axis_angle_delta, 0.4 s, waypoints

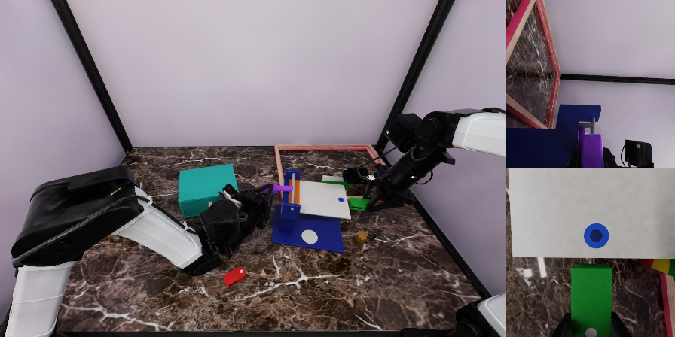R 280 -293 147, 5 35 -94, 99 -16 -1, 27. L 319 -39 158, 82 -57 5, 2 11 99, 14. Camera -89 1 581, 76 1 -65, 0 -100 -1

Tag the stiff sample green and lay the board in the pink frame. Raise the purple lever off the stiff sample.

right position: 0.4 0.0 0.4; rotation: -0.53 -0.84 0.09 0.9; gripper: 0.0
left position: 0.0 0.0 0.0; rotation: 0.83 -0.55 0.07 0.1; gripper: 0.5
